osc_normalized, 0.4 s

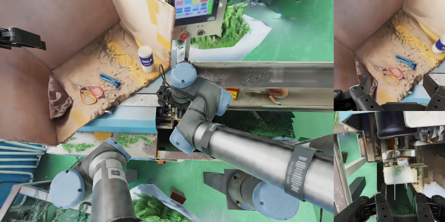R 339 -44 -4, 0 -4 -100, 100 -9 1, 38. L 373 394 369, 50 5 -86, 3 -100 -4, 87. Camera 83 -2 683, 34 4 -94, 4 -100 -2

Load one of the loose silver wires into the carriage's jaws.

[0.000, -0.066, 0.164, -0.010, 0.000, 0.000, -0.03, 0.000, 0.000, 0.000, 0.000, 0.000, 0.000, -1.00]
